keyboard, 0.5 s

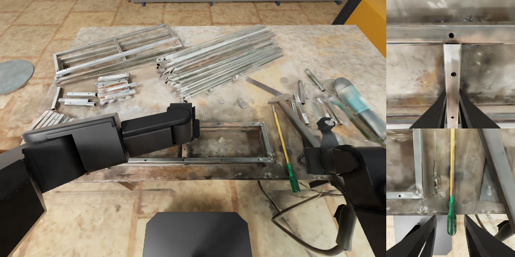R 333 481 171, -1 94 35, 100 0 1, 37. L -30 550 268, 1 100 1, 100 -1 1, 15. Base. Camera 592, 0 87 50, 100 0 0

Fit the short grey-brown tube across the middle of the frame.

L> f8 s2 k1 x15
